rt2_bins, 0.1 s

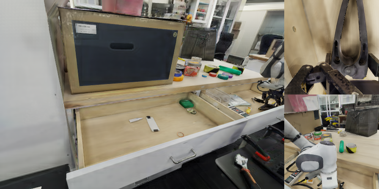R 354 -511 -131, -20 -3 -98, 96 -21 -19, 61. Camera 33 705 311, 78 -42 -47, -43 -90 10

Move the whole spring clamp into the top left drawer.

0 132 128 142 128 128 128 194
